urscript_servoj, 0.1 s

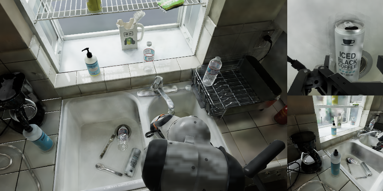R joints -32 17 11 -143 35 168 -35, 470 -182 -120, 24 11 -97, 34 92 19, 80. Camera 61 36 885, 59 -7 -80, -13 -99 -1
servoj([-0.5539, 0.2916, 0.1924, -2.4880, 0.6189, 2.9330, -0.6152])
rq_move(22)

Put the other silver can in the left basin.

servoj([-0.5768, 0.4538, 0.2638, -2.4271, 0.6786, 3.1143, -0.6909])
